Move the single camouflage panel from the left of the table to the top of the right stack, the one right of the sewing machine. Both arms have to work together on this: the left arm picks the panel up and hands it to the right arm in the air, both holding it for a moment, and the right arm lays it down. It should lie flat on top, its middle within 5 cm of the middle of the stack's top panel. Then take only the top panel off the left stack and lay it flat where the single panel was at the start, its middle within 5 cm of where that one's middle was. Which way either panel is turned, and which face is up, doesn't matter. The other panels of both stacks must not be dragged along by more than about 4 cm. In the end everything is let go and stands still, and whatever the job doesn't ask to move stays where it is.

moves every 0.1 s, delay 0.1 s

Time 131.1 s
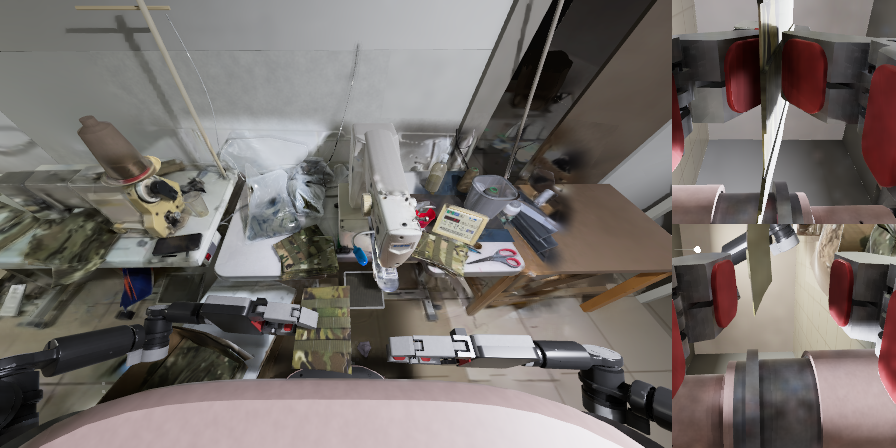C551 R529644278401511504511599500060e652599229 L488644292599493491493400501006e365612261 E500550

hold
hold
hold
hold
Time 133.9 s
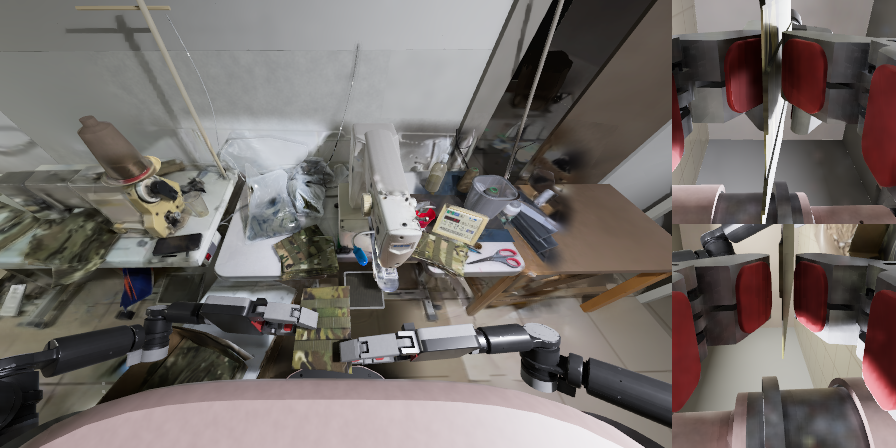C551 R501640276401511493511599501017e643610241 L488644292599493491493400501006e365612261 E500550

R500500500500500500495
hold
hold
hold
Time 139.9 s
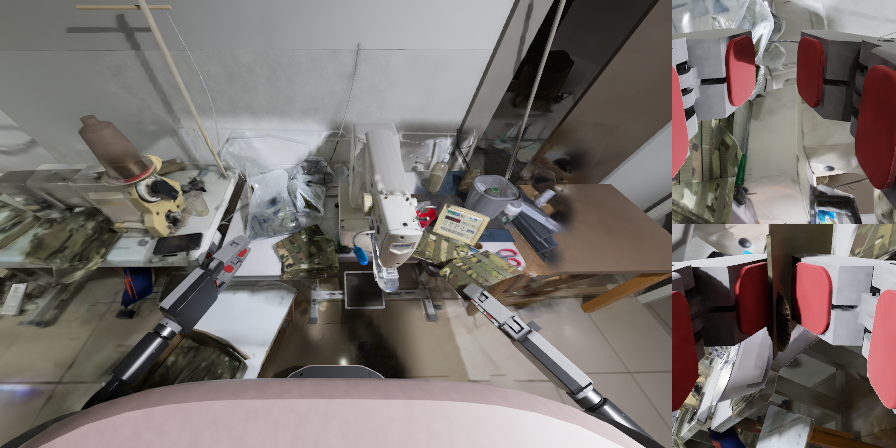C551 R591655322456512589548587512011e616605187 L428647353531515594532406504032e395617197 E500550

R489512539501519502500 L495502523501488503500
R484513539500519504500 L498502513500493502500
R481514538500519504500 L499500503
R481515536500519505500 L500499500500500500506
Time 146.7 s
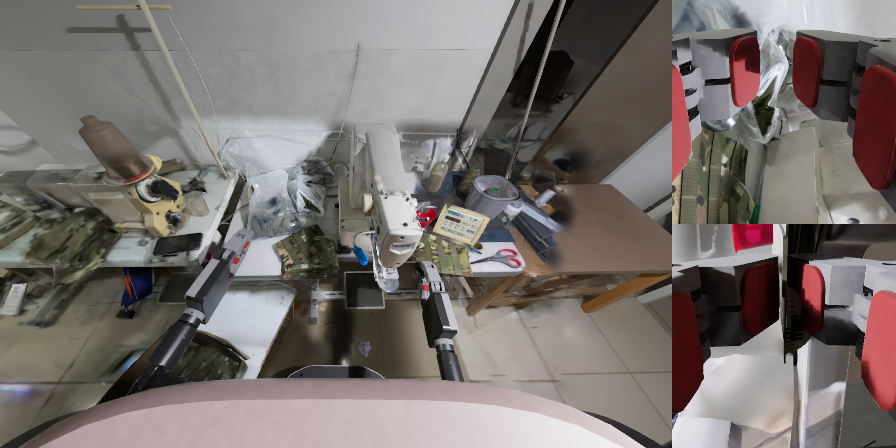C551 R577682355507511599500599489011e576622218 L426648360517515597536407508030e416618201 E500550

hold
hold
hold
L500500500500500500505
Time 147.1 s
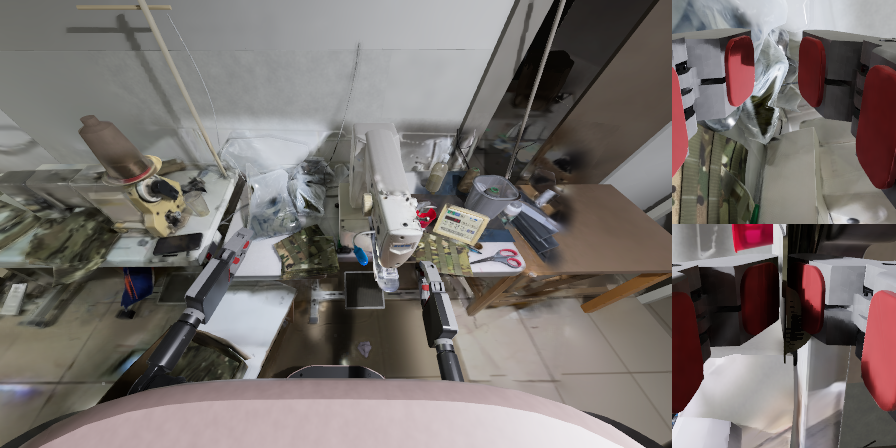C551 R577682355507511599500599489011e576622218 L426648360517515597536407508033e416618201 E500550

hold
hold
L500500500500500500508
hold
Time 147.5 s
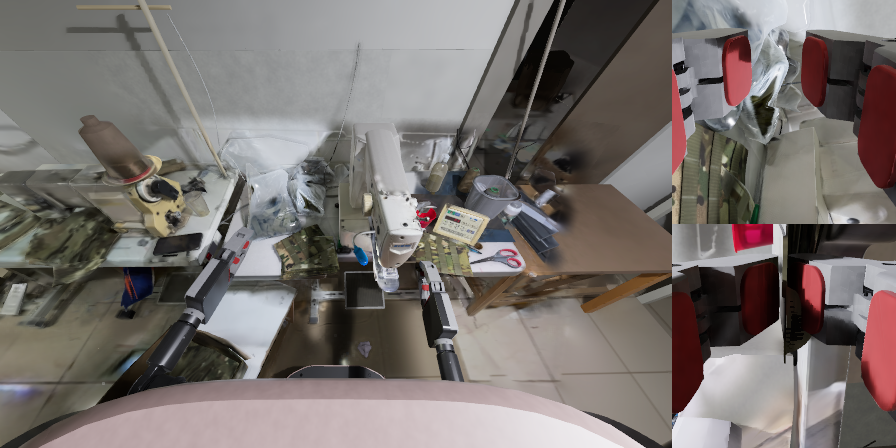C551 R577682355507511599500599489011e576622218 L426648360517516597536407509034e416618201 E500550

hold
L500500500500500500506
hold
hold
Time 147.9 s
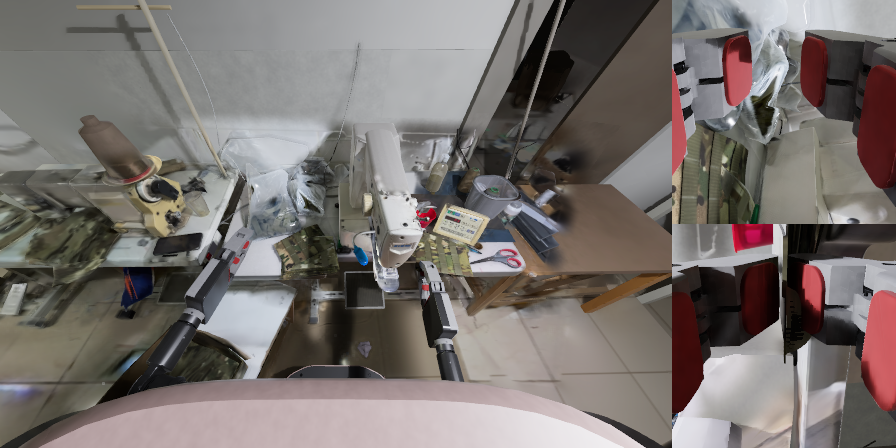C551 R577682355507511599500599489011e576622218 L426648360517516597536407509030e416618201 E500550

L500500500500500500505
hold
hold
hold
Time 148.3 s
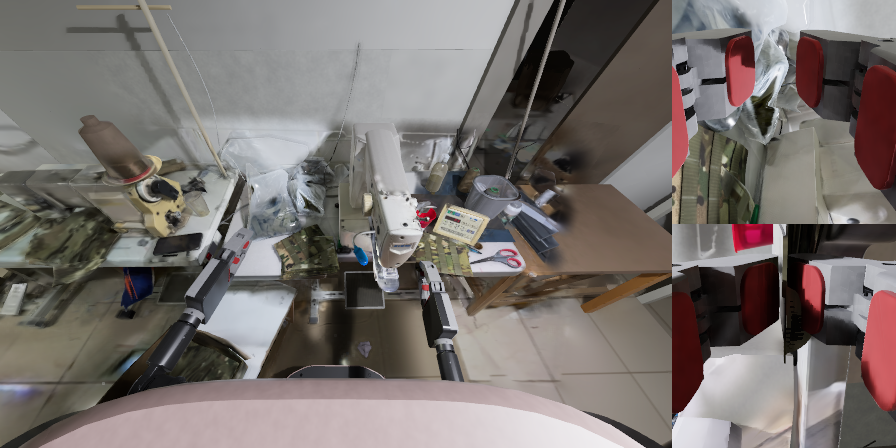C551 R577682355507511599500599489011e576622218 L426648360517516597536407509030e416618201 E500550

L500500500500500500507
hold
hold
L500501500500500500507
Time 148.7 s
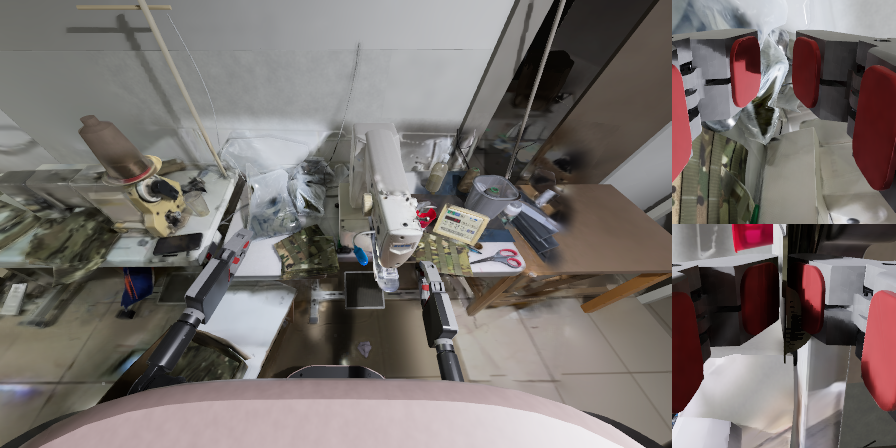C551 R577682355507511599500599489011e576622218 L426648360517516597536407509024e416618201 E500550

hold
hold
hold
hold
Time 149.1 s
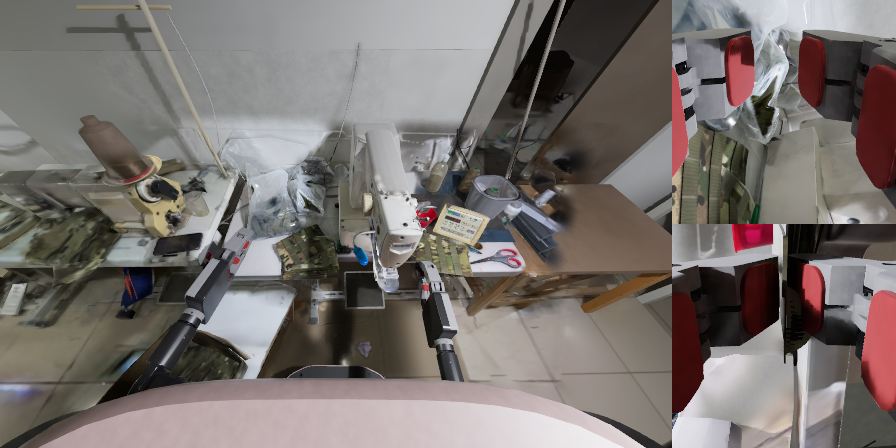C551 R577682355507511599500599489011e576622218 L426648360517516597536407509033e416618201 E500550

hold
hold
L500500500500500500508
hold
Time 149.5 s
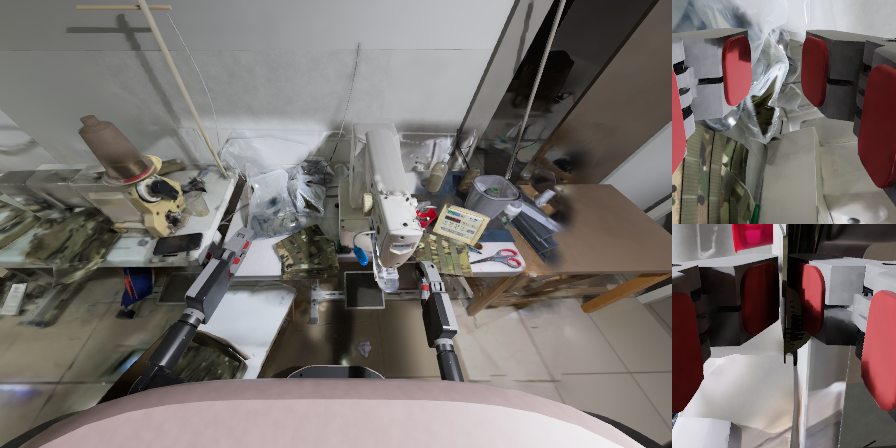C551 R577682355507511599500599489011e576622218 L427648360517516597536407509035e416618201 E500550

hold
L500500500500500500506
hold
hold
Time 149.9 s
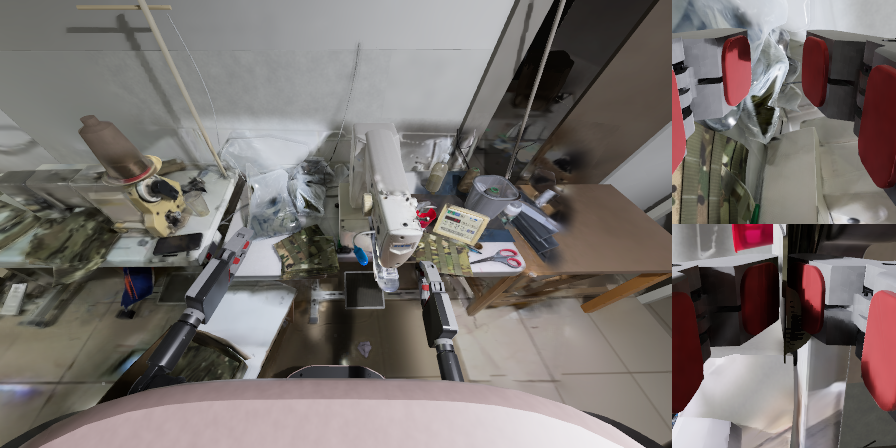C551 R577682355507511599500599489011e576622218 L427648360517516597536407509033e416618201 E500550

hold
R499500499 L502502506498502504507
L503504513495505508500
R500500498500500500513 L505504518493507511500
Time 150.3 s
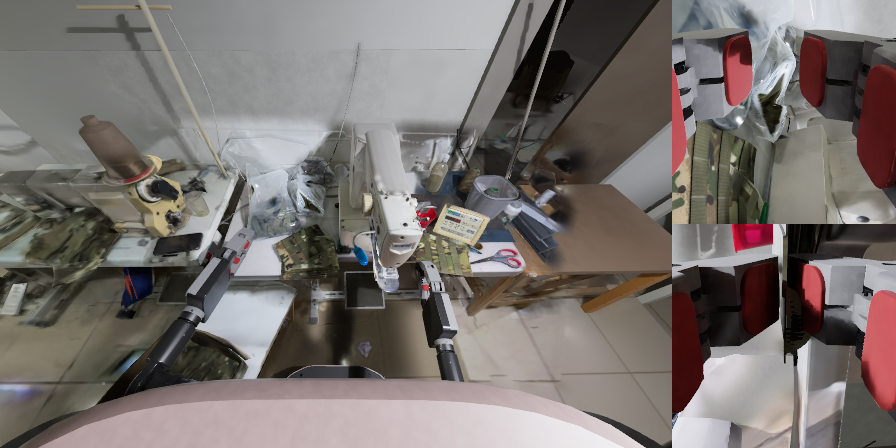C551 R577682355507511599500599489011e576622218 L427650362518519596540409511029e412620204 E500550

R500500496500500500513 L507502522493509514506
R500500495500500500514 L508501522493509515500
R500500495500500500510e509502495 L509502521493509515500
R499500489500500500512e510502490 L510502515492509514500
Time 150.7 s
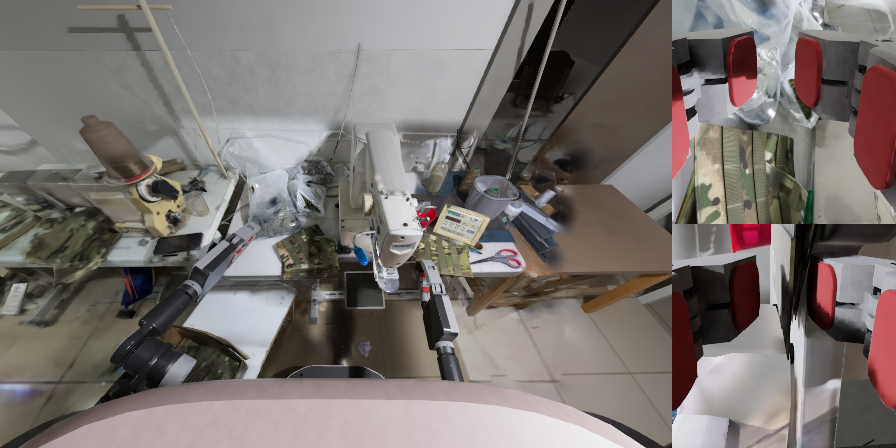C551 R577683353507511599500599489033e577622216 L429653370524535590559421515028e392625218 E500550

R498500482500500500509 L510503510491509514507
R500499473499498500508 L511502507491509514500
R503497466498496501507 L510503505491509514500
R507496466497494501500 L511502505491509514508
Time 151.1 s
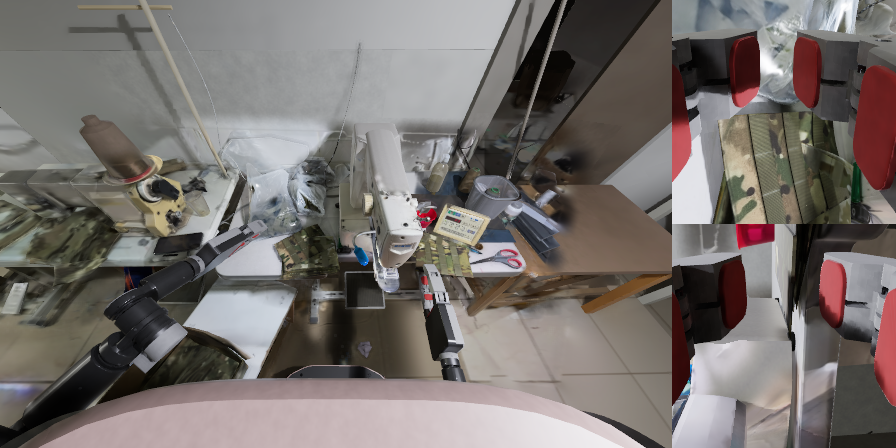C551 R577682346506511599500599489047e579621210 L432655373526552582574436517025e378624239 E500550

R508494470497492500500e533489463 L511503505491509514500
R506496483499495500500e524495481 L510504504490506513500
R501500494 L509506502489503513505
L511507498489499511500
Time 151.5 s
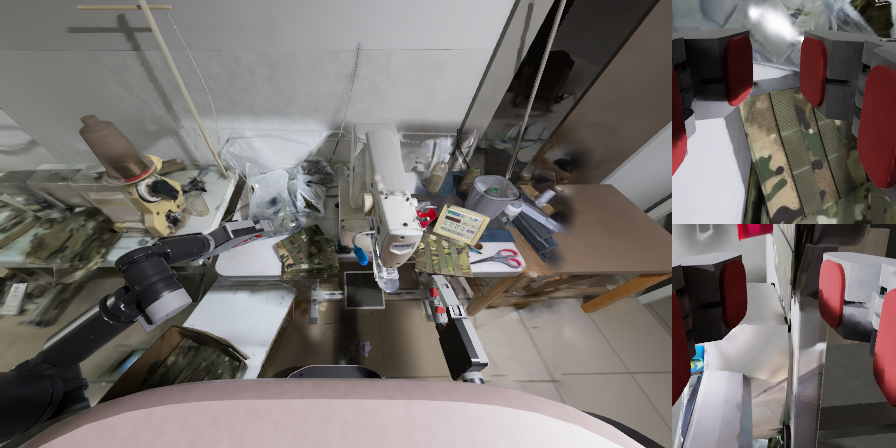C551 R580680335497514599500599486048e589617197 L436659374520571568589458517034e379615265 E500550

L508513494487494510500
L509512494487492510500e555484530
L510512493488492510507e558481524
L512514491487491509500
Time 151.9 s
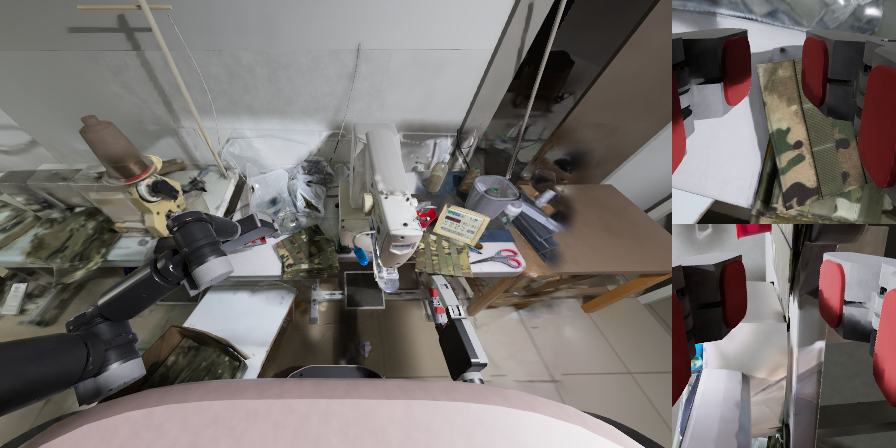C551 R580680335497514599500599486049e589618197 L439665371502585553592478531034e397607281 E500550

L509514492486491510500
L508510494489493508505
L507508495491494507500
L504504497495497504500
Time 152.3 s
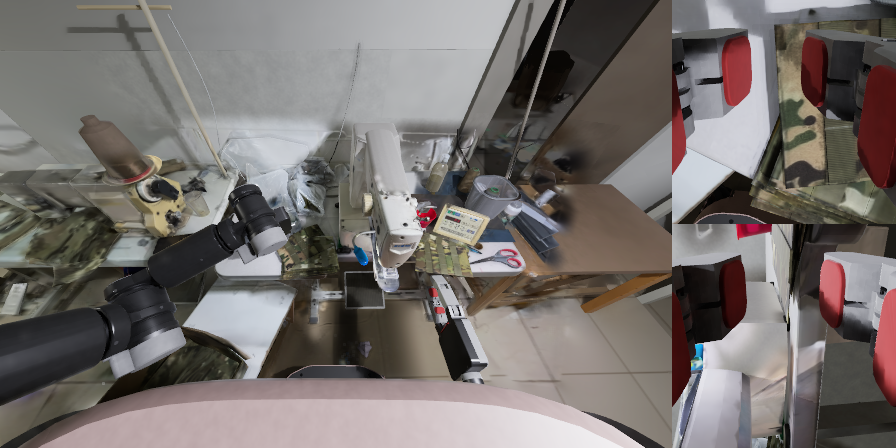C551 R580680335497514599500599486049e589618197 L442671367484592536589498545032e415594289 E500550

L501498500
L500500500500500500507
hold
hold
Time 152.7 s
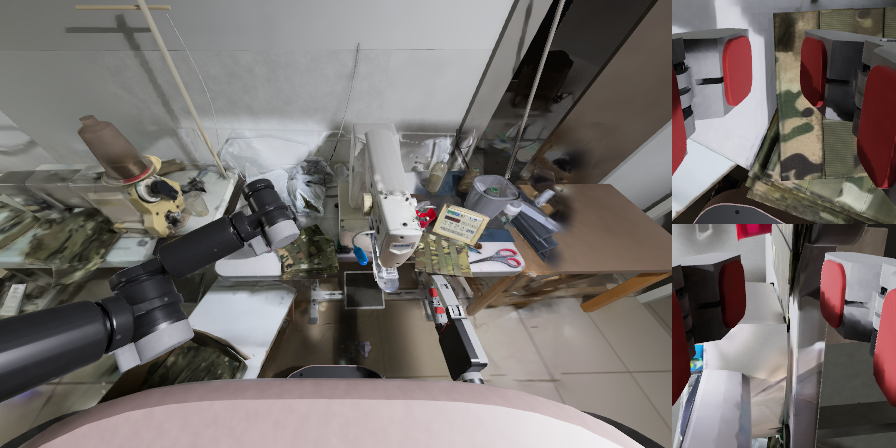C551 R580680335497514599500599486049e589618197 L443672367482593533589501546029e420589290 E500550

L499500500500500500506
hold
hold
hold
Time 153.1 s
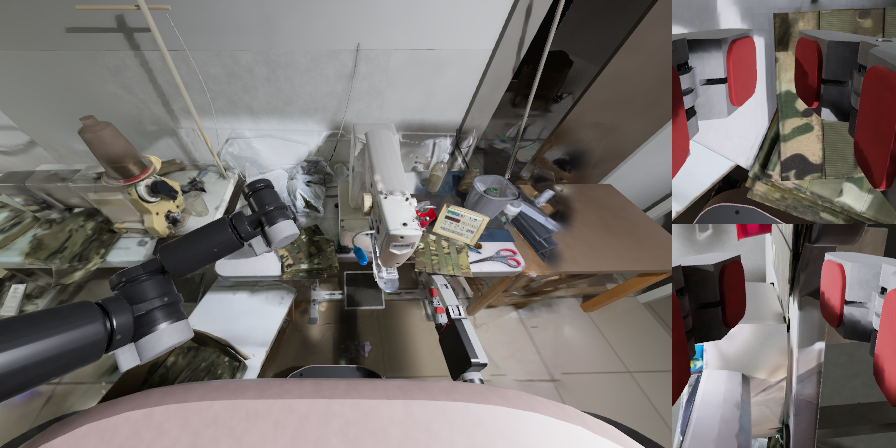C551 R580680335497514599500599486049e589618197 L443672367482593533589500546028e420589290 E500550

L500500500500500500506
hold
hold
L500500500500500500508
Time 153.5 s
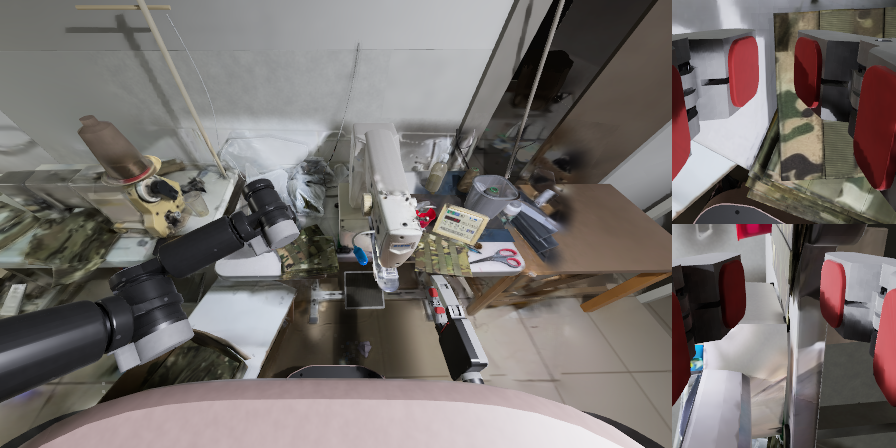C551 R580680335497514599500599486049e589618197 L443672367482593533589501546030e420589290 E500550

hold
hold
hold
L500500500500500500505
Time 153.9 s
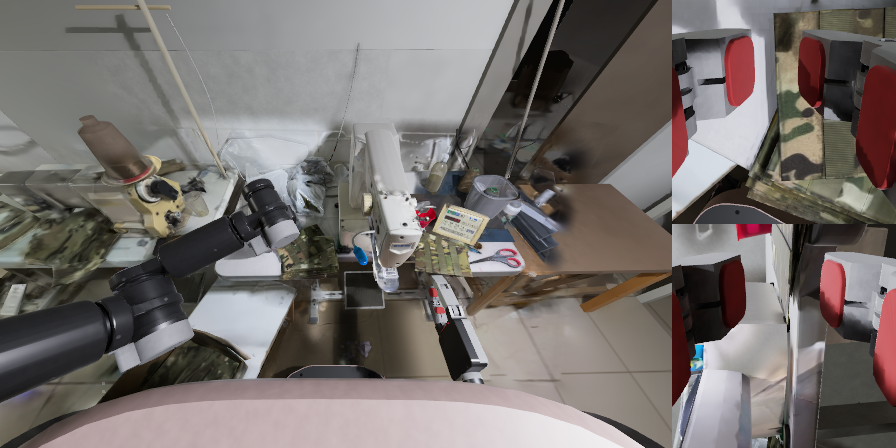C551 R580680335497514599500599486048e589618197 L443672367482593533589501546033e420589290 E500550

hold
hold
L500500500500500500508
hold
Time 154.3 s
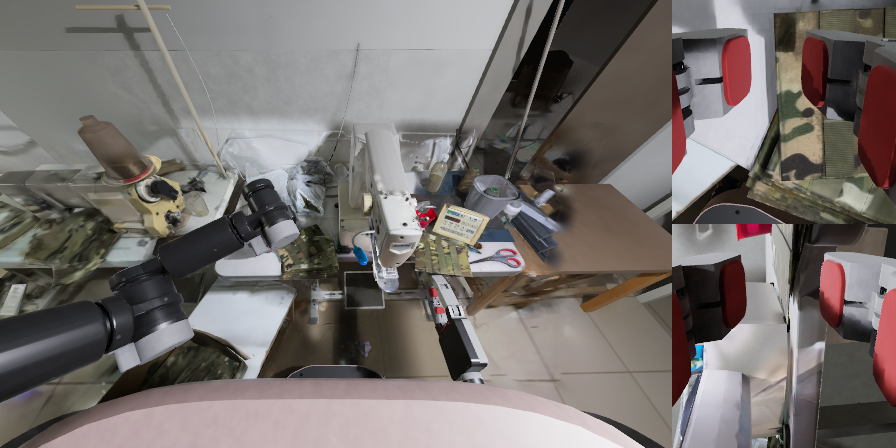C551 R580680335497514599500599486048e589618197 L443672367482593533589501546034e420589290 E500550

hold
L500500500500500500507
hold
hold
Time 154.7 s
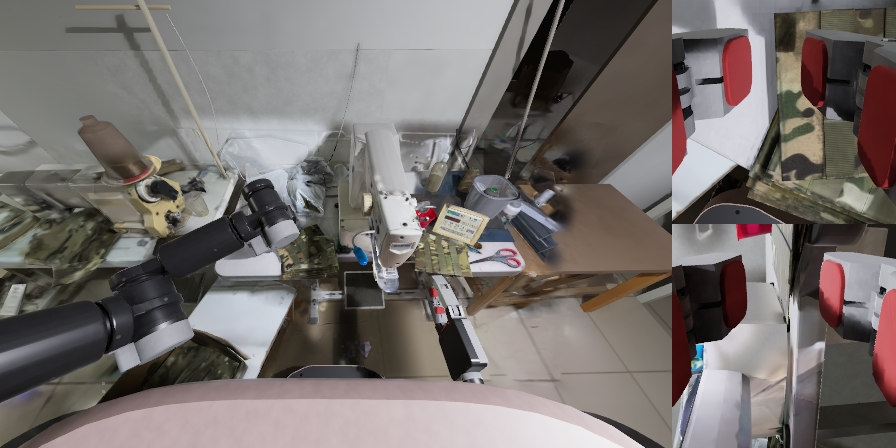C551 R580680335497514599500599486048e589618197 L443672367482593533589501546030e420589290 E500550

hold
L500500500500500500505
hold
hold
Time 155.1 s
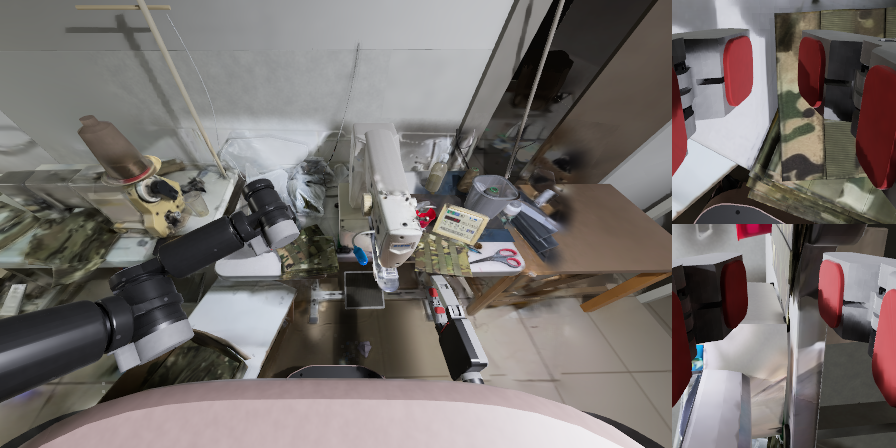C551 R580680335497514599500599486047e589618197 L443672367482593533589501546028e420589290 E500550

L499500500500500500508
hold
hold
L500501500500500500505
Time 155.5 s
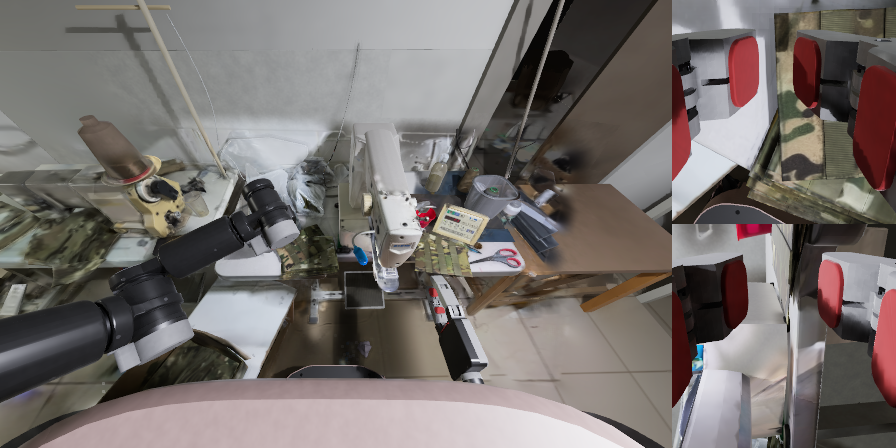C551 R580680335497514599500599486048e589618197 L443672367482593533589501546030e420589290 E500550

hold
hold
hold
L500500500500500500508
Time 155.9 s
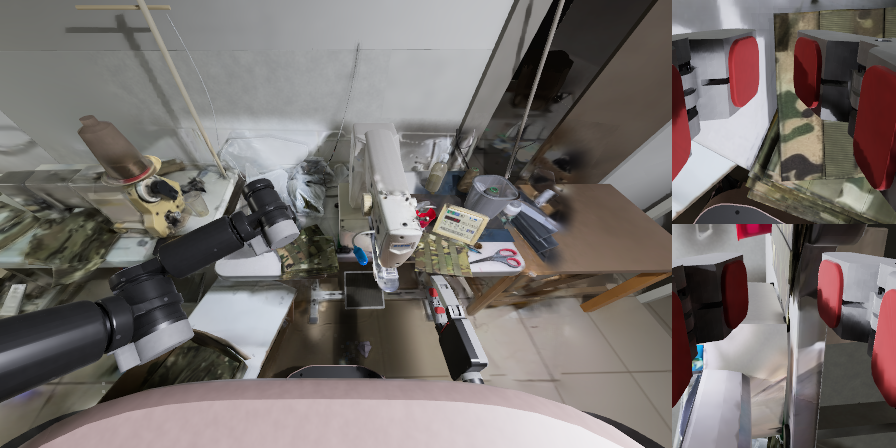C551 R580680335497514599500599486047e589618197 L443672367482593533589501546026e420589290 E500550

hold
hold
L500500500500499500507
hold
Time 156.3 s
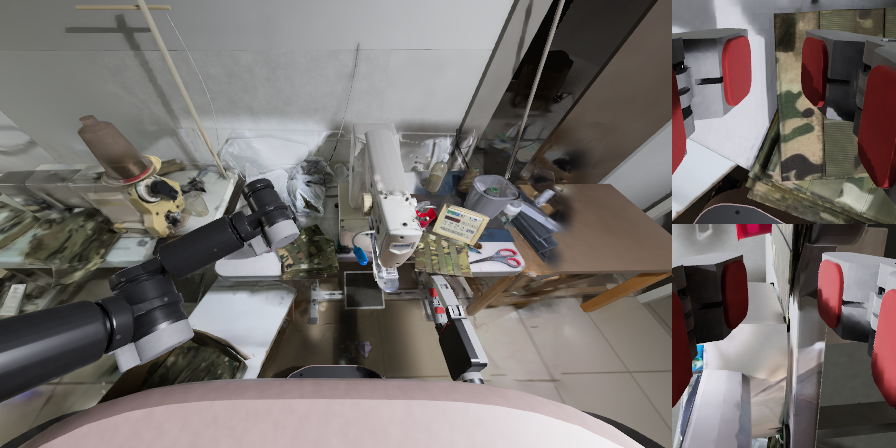C551 R580680335497514599500599486048e589618197 L442672367482593533588501547034e420589290 E500550

hold
hold
hold
hold
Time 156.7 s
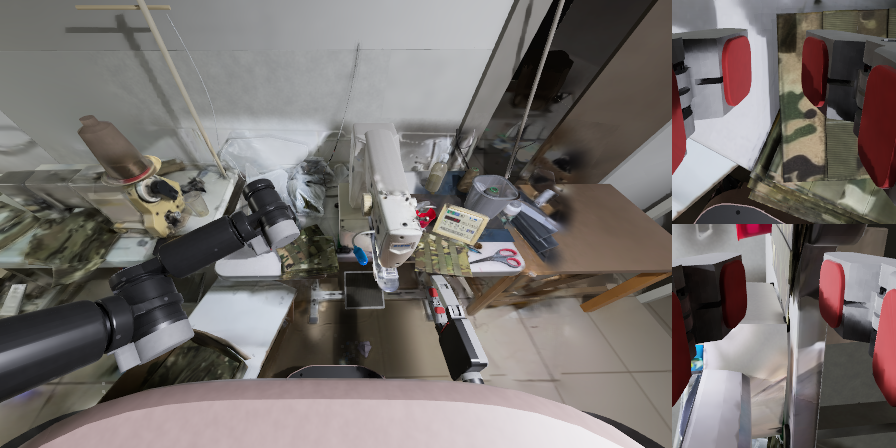C551 R580680335497514599500599486049e589618197 L442672367482593533588501547033e420589290 E500550

hold
L500500500500500500507
L500507500
L500513500500499500500
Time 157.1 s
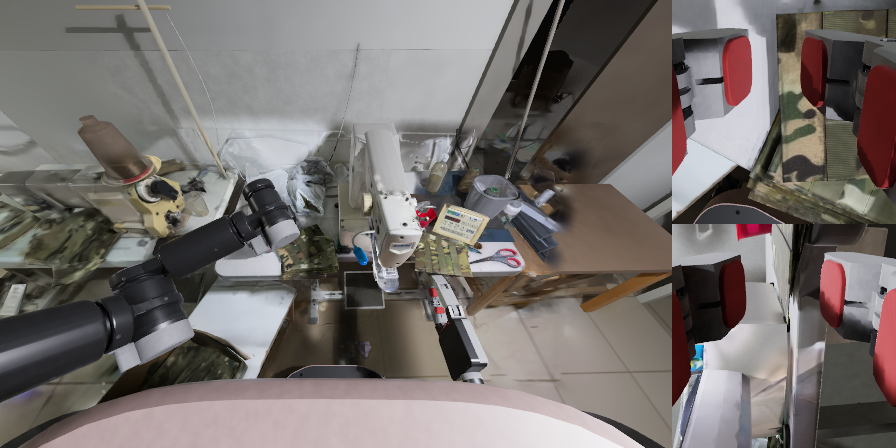C551 R580680335497514599500599486049e589618197 L443672367482593533588501547030e420589290 E500550

L500515499500498500505
L501515499
L500512499
L499509499
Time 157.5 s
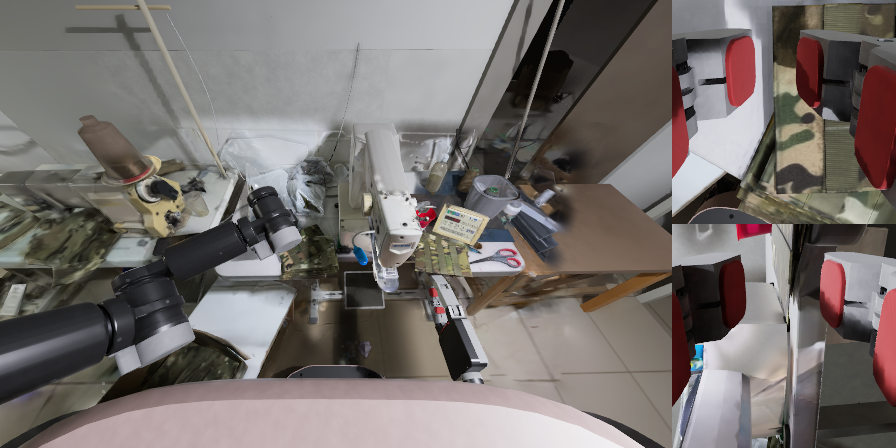C551 R580680335497514599500599486049e589618197 L443677368482593533587500549027e421590290 E500550

L499505500500500500507
hold
hold
L500500499500500500506
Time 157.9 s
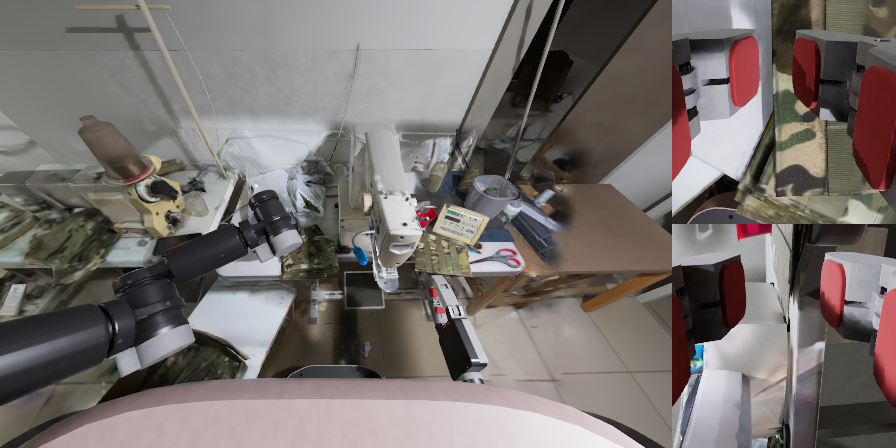C551 R580680335497514599500599486049e589618197 L443679367482593533588500548029e421591289 E500550

hold
hold
hold
L500500500500499500507
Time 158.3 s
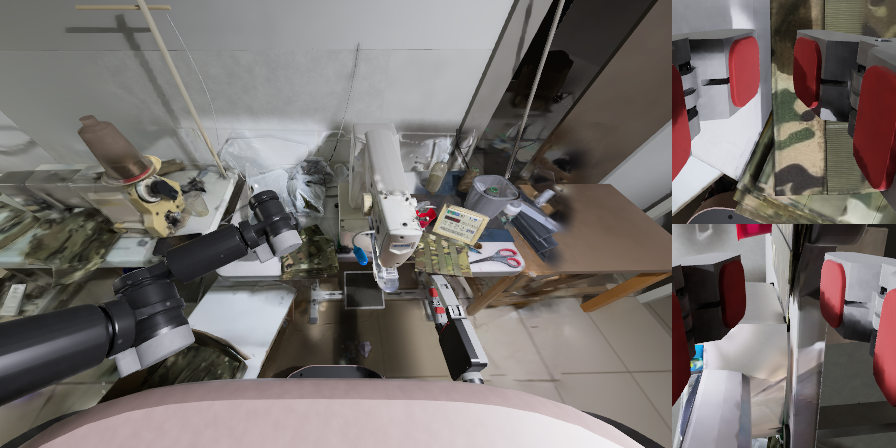C551 R580680335497514599500599486049e589618197 L443679367482593533588500548030e421591289 E500550

hold
hold
L500500500500500500507
hold
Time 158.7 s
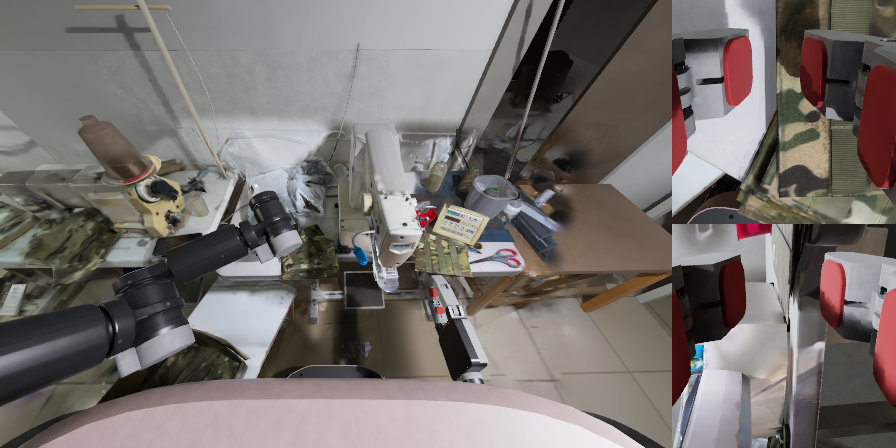C551 R580680335497514599500599486049e589618197 L443680367481593532587500549034e421591289 E500550

hold
hold
hold
hold
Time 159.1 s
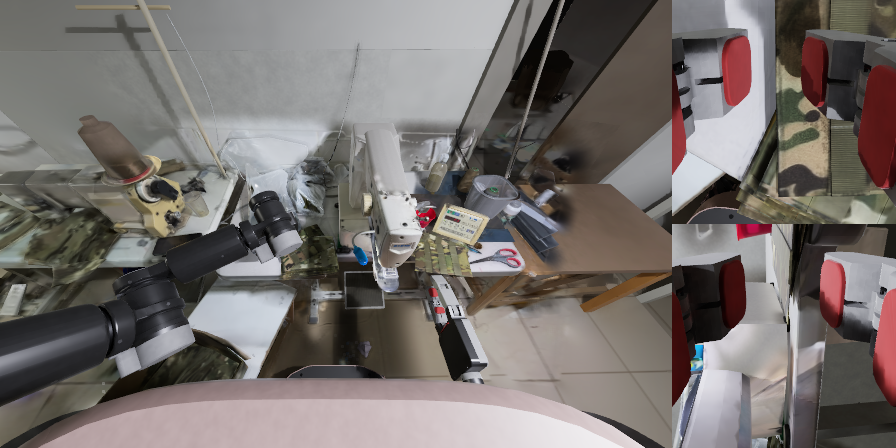C551 R580680335497514599500599486048e589618197 L443680367481593532587500549032e421591289 E500550

hold
L500500500500500500506
hold
hold
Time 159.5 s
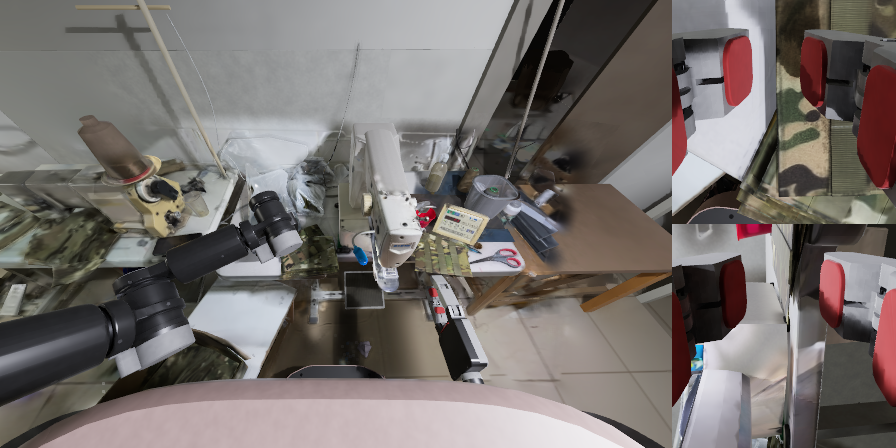C551 R580680335497514599500599486049e589618197 L443680367481593532587500549034e421591289 E500550

L500500500500500500507
hold
hold
hold
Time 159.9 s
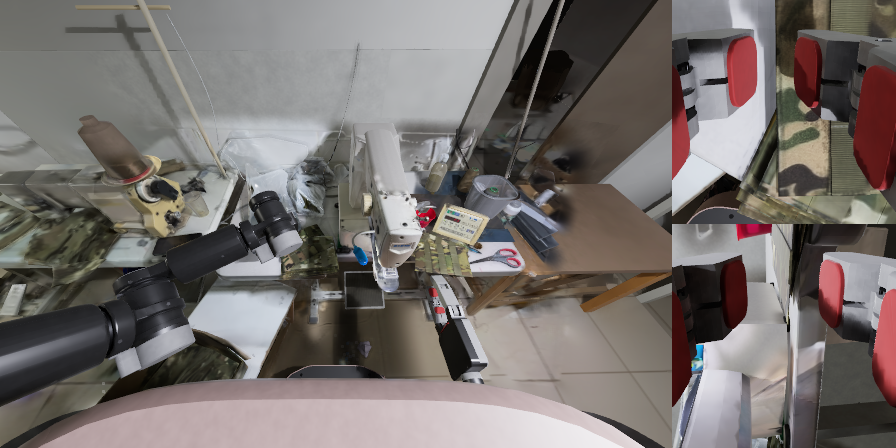C551 R580680335497514599500599486047e589618197 L443680367481593532587500549029e421591289 E500550

L500500500500500500505
L500502500
L500502500
L499502499500500500508
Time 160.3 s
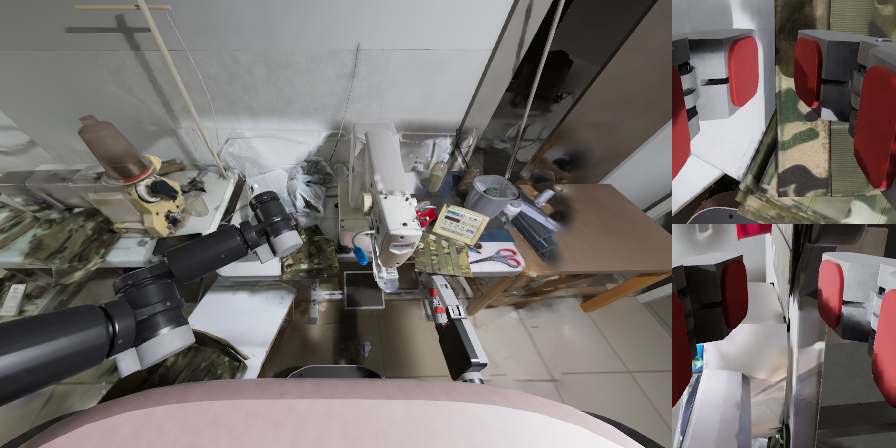C551 R580680335497514599500599486047e589618197 L443680367481593532587500549026e421591289 E500550

L500502500
L500503500
L499502500500500500505
L499502500
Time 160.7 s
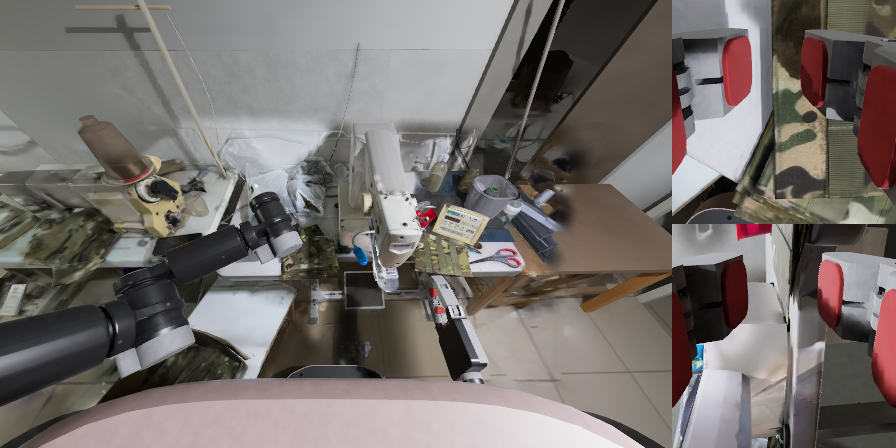C551 R580680335497514599500599486048e589618197 L443680367482593533587500549034e421591289 E500550

L500503499
L500503499
L500502500499500500508
L500502500
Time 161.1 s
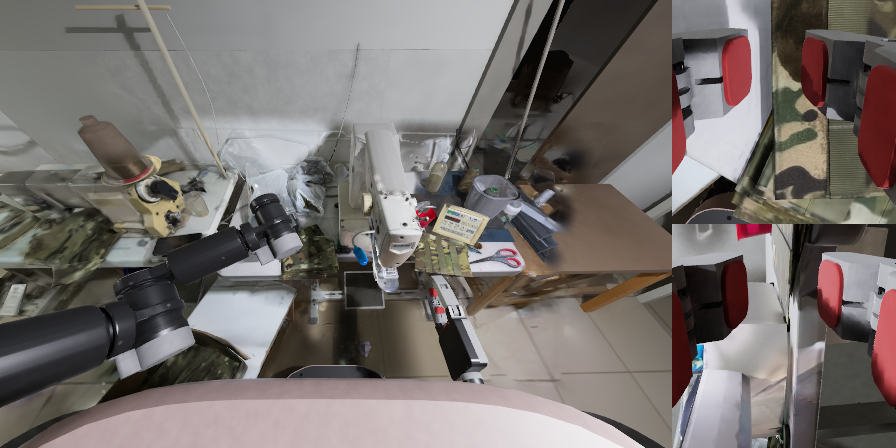C551 R580680335497514599500599486048e589618197 L443681367482593533587500549032e421591289 E500550

L499502500
L500502500
L499503500
L499503500
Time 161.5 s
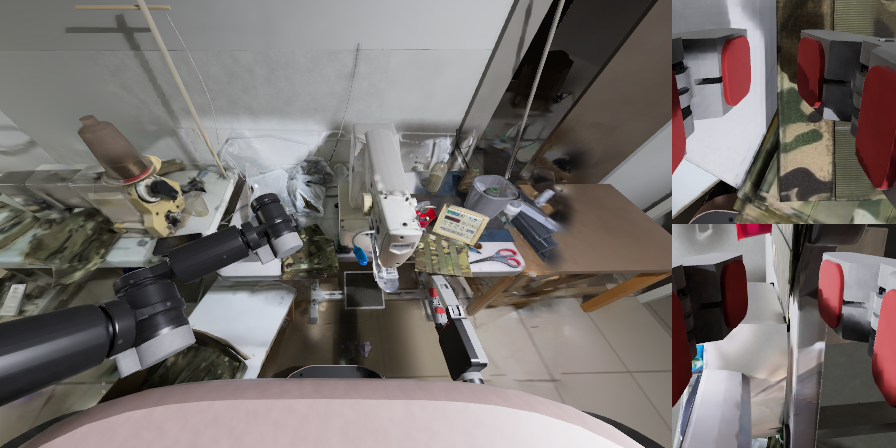C551 R580680335497514599500599486048e589618197 L443682368481593533587500549032e421591289 E500550

L500502500
L500500500
L500500500
L500500500
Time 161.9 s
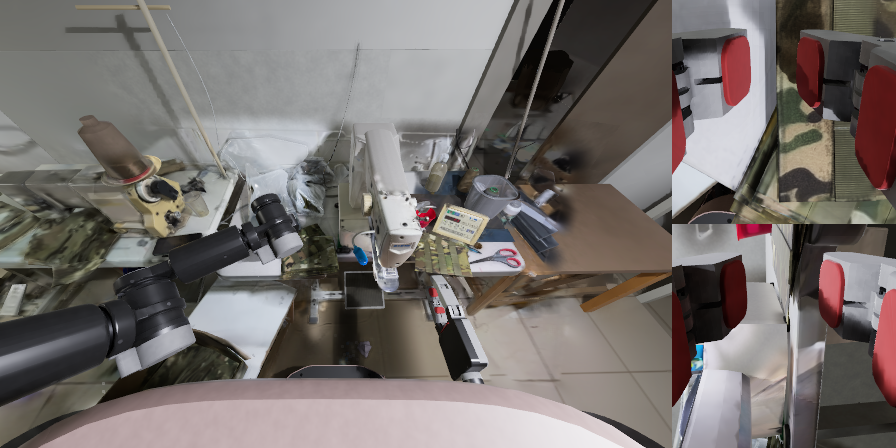C551 R580680335497514599500599486049e589618197 L443682368481593533587500549032e421591289 E500550

L499499499
L499498499
hold
L500500500500500500492
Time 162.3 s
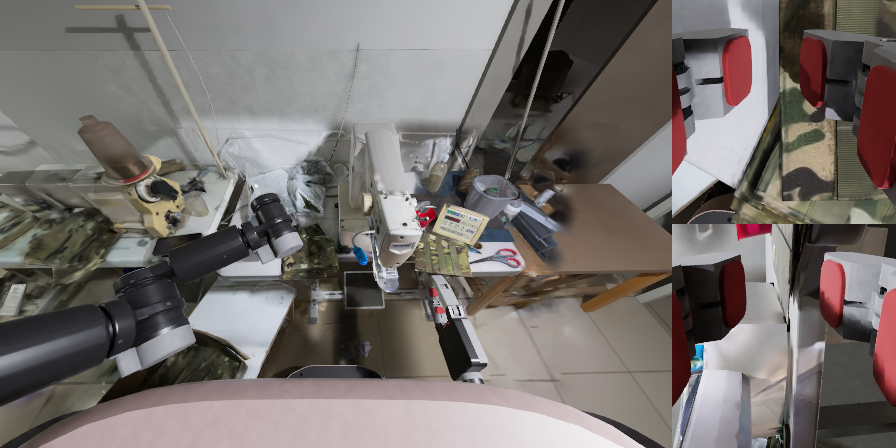C551 R580680335497514599500599486049e589618197 L443681368482593533587500549032e421591289 E500550

L500500500500500500493
L500501500500500500496
L500501500500500500494
L500500500500500500496
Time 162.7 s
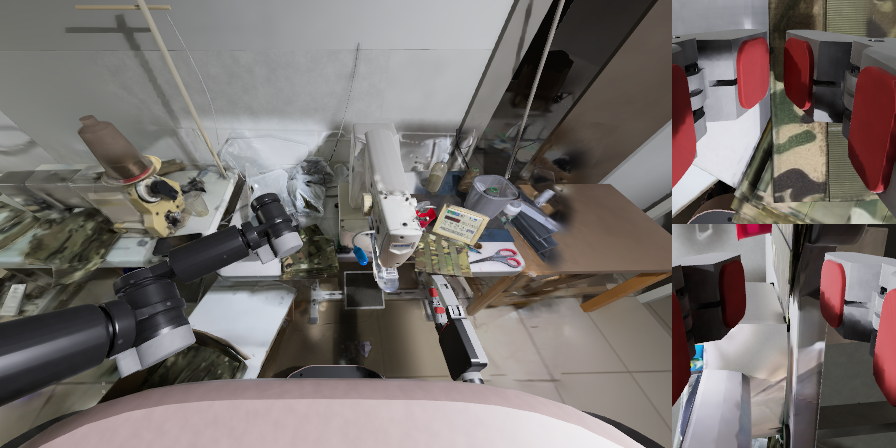C551 R580680335497514599500599486049e589618197 L443681368482593533587500549018e421591289 E500550

L500501500
hold
L500502500
L500502500
